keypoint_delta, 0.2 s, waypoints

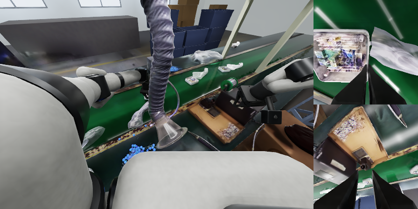R 355 303 291, 0 96 29, -100 0 2, 26. L -67 493 544, 0 100 -1, -19 -1 -98, 2. Base. Camera 529, 0 72 69, 100 -1 0

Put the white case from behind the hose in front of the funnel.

R500500500496500500505500500 L501463503500500506498500497
